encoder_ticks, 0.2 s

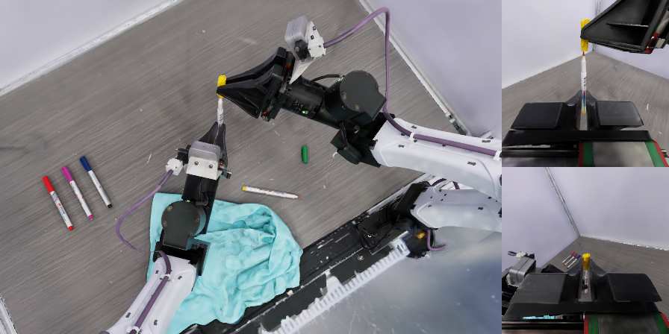R joints 20 81 36 57 -20 25, 371 -87 259, 74 64 18, 66 -66 -35, 13. L joints -46 103 40 68 -1 0, 346 -45 166, 71 -70 7, -70 -71 0, 9. Camera 157 2 752, 16 -10 -98, -53 -85 0
2281,2971,2453,2694,1822,2328,13,1526,3225,2507,2816,2038,2052,9

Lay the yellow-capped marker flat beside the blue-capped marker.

2281,2969,2452,2681,1817,2326,0,1527,3224,2507,2822,2042,2052,0
